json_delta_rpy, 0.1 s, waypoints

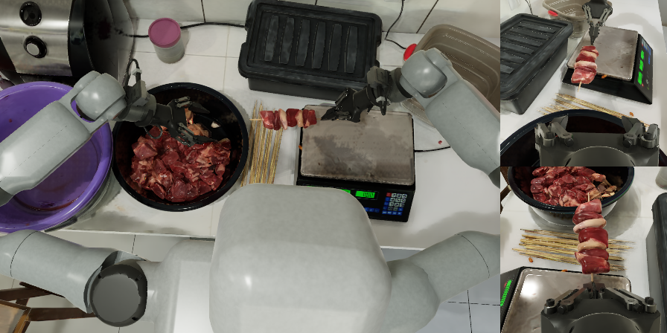R 476 -174 168, -3 57 -82, 100 7 2, 3. L 405 129 237, 15 -73 -67, -97 -24 6, 83. Camera 11 4 1141, 31 2 -95, 6 -100 0

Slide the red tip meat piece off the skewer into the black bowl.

{"right": {"position": {"x": -19.7, "y": 1.6, "z": -1.1}, "rotation": {"roll": 0.0, "pitch": 0.5, "yaw": 2.5}, "grip": 0.00}, "left": {"position": {"x": 9.6, "y": -58.2, "z": -7.4}, "rotation": {"roll": 3.1, "pitch": -0.8, "yaw": -4.1}, "grip": 0.86}}
